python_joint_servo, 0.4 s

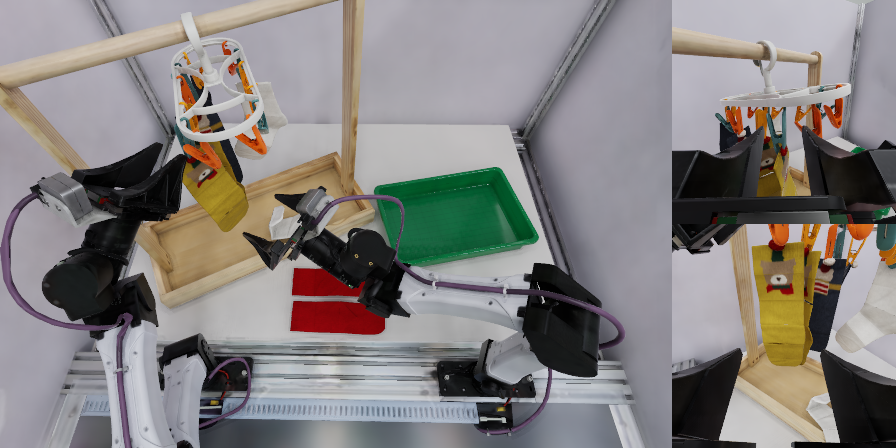R joints 67 90 55 51 8 -4, 213 144 332, 49 83 28, 86 -51 3, 86. L joints 22 35 39 40 42 -33, 229 269 469, 74 -40 53, -48 -88 0, 39. Camera -121 8 864, 51 2 -86, 2 -100 -1
right.servo_j([1.172, 1.574, 0.960, 0.882, 0.131, -0.062])
right.gripper.move(0.086)
left.servo_j([0.387, 0.615, 0.688, 0.697, 0.726, -0.571])
left.gripper.move(0.039)

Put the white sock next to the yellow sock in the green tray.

right.servo_j([1.054, 1.378, 0.951, 0.297, 0.048, 0.002])
right.gripper.move(0.087)
